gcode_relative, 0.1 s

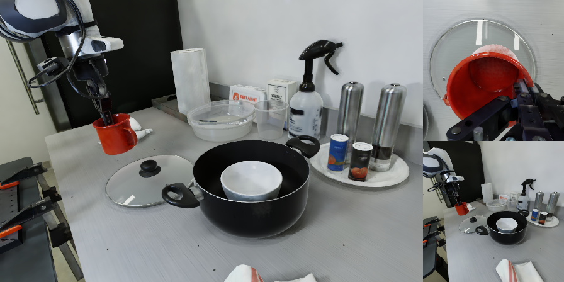R 394 -6 179, 3 -5 -100, 0 100 -5, 4. Camera 257 -673 390, 51 74 -43, 79 -60 -10

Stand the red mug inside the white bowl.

G91 G1 X14.1 Y-21.8 Z3.8 A0.1 B0.0 C-1.7 S0.3
